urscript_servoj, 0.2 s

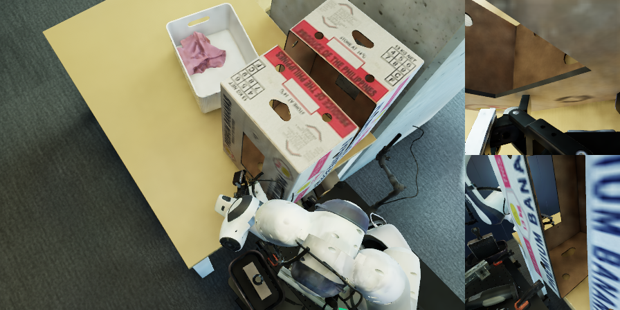R joints 35 32 -16 -129 -88 136 27, 554 31 65, 49 -65 -58, -76 0 -65, 89. Camera 241 366 1509, 28 -22 -93, -61 -79 1
servoj([0.6130, 0.5596, -0.2862, -2.2459, -1.5339, 2.3746, 0.4740])
rq_move(0)

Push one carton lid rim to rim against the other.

servoj([0.5761, 0.5348, -0.3434, -2.2874, -1.7120, 2.4404, 0.5626])
